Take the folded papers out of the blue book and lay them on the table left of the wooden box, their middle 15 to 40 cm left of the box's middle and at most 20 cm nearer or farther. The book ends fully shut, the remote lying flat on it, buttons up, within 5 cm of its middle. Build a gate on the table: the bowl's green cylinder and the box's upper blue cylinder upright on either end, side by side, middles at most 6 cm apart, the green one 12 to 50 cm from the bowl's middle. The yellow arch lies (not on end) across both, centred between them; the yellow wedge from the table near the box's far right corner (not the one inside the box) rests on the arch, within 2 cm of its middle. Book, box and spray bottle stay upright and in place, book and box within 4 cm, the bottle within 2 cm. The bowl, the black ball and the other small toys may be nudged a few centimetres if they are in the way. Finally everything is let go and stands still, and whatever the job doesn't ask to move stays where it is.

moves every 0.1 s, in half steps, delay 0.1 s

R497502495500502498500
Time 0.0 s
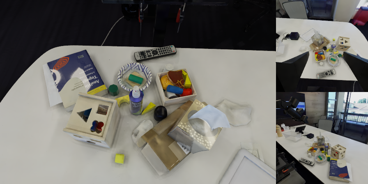C563 R534556378501564423400501500086

R484506480499508494500
R466514460501518486500
R446520439501528478500
R426530426500534471500
R402542416499542467500
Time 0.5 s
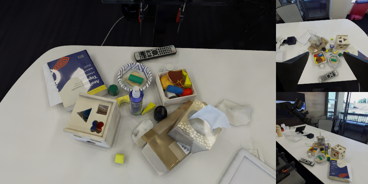C563 R526560369496565424402512515086

R378556413498548463500
R353570416495552458500
R332584427492556453500
R312600443490560453500
R299614463490562453500
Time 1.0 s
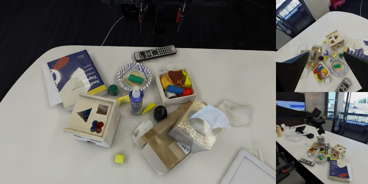C563 R491578350485566426428543553086

R291626490488562452500
R291634517484562451500
R300642543482562453500
R313644565481560457500
R332642583480556461500
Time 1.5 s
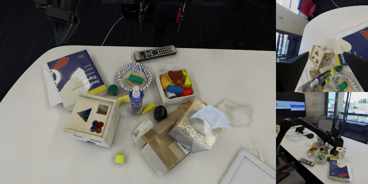C563 R441612353472566431488569571086

R356634593479550465500
R380622596480546469500
R406606590484538472500
R431588577486530478500
R452564559489522485500
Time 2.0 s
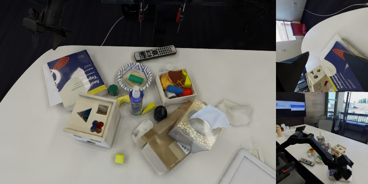C563 R410643376462565434535576555086

R474536535494514492500
R491514514497506495500
R500502502
hold
hold
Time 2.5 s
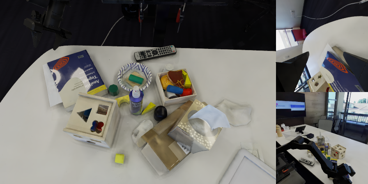C563 R406650382460565435544576548086

hold
R495508495500500500460
R490520490500502500460
R488526489500502500460
R490528490500502500477
R488526489
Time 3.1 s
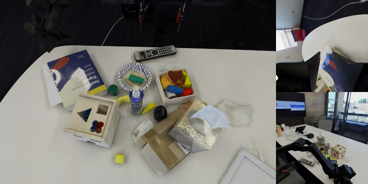C563 R404654380459565435544576548028

R489522493
R491520494
R492520492500502498500
R492520492
R492518492498502500500
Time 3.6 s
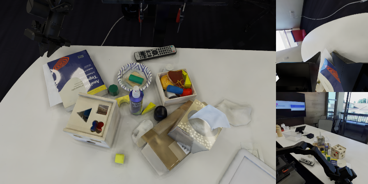C563 R402659378459565436544576548027

R493518494
R495516495
R495512495500502500500
R493510494
R495512497
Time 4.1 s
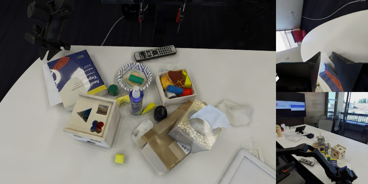C563 R401663377458564436545576547027

R497508497
R499504496
R501504494
R504506493
R504506493
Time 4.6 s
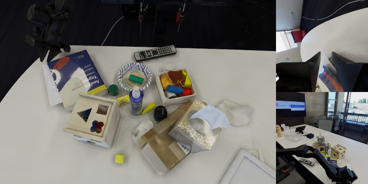C563 R400665375458564436545576547027

R501506494
R499502496
R501502496
R503502495
R504502493
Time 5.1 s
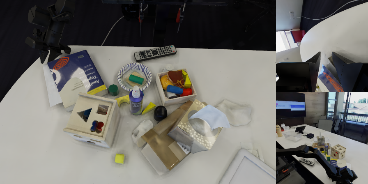C563 R401665374458564436545576547027

R504504493
R504502493
R503502495
R502502498500502500473
R500500500500502500473
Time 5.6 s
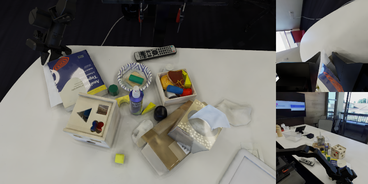C563 R402666372458564436545576547020

R502502500500500498487
R500498500500500500493
R500500498500500500493
R500500500500500500493
hold
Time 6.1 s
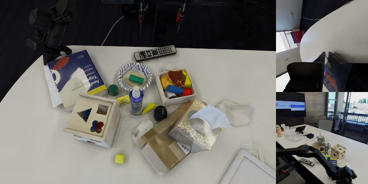C563 R402666372457565437546576546007

hold
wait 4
R481500531500506500494
R436496604500522500494
R395492696500540500494
R384488753500548500494
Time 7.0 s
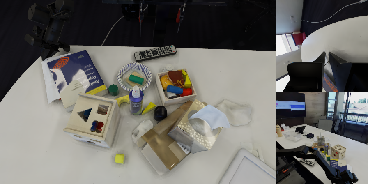C563 R395666384453564440550576542007

R408488744500546500494
R447494671500532500494
R482496570500512500494
R500500510
R501500496
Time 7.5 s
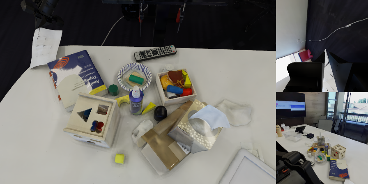C563 R379664425438564456559576527007

hold
hold
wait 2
R502494500
R506476501
R512450501
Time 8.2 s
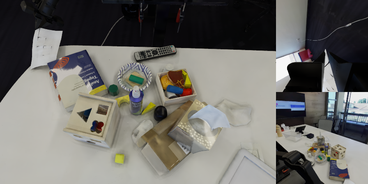C563 R379663425438565455559576527007

R522426501
R533408501500498500494
R546398504
R560392505500496500494
R572392508
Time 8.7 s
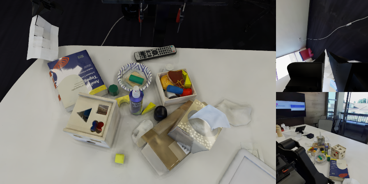C563 R387642426439565455559576528007

R582398508500496500494
R590408512500496498494
R594422511
R592432512
R586448511500498500494
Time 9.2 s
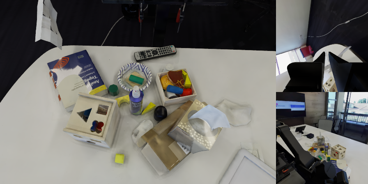C563 R407618428440565453559575530007

R574462508
R558476507500498500494
R534486504
R514494501
hold
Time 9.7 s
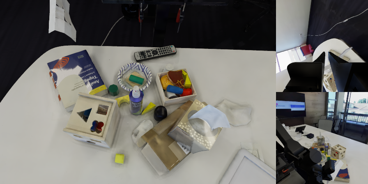C563 R421610430441565452558576530007

hold
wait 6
R501500494500498500494
R508502475500492500494
R517504451500486500494
R529504425500480500494
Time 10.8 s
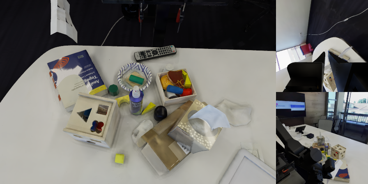C563 R423610427442565450557576532007

R542506403500476500494
R558508386500470500494
R576510372500464500494
R593512361502460500494
R612512357502456498494
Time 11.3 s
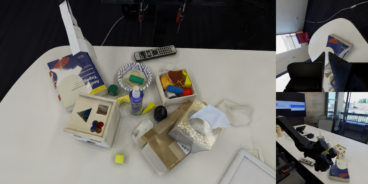C563 R436611400457565437547576546007

R633512356502454498494
R652512360500450500494
R671514368500448500494
R688516382502448500494
R701516400502446500494
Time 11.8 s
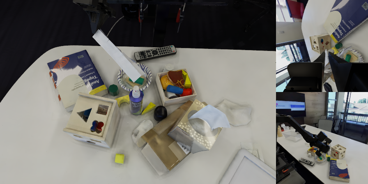C563 R473614365487565426524575562007

R713516419502446500494
R719514439500446500494
R720516461502446498494
R719514482502448500494
R711512500500450500494
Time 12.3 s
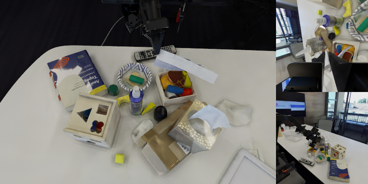C563 R526618348522566429493574567007

R701514519500452500494
R685514533502454500494
R670510544502458500494
R653510551502462500494
R629510554500466500494
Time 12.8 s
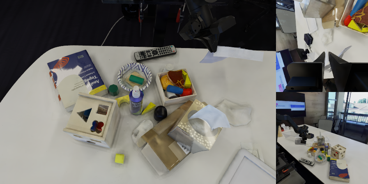C563 R570620354546567442469574560007

R606508548500472500494
R583506543500478500494
R560504532500484500494
R532504520500492502494
R512502509
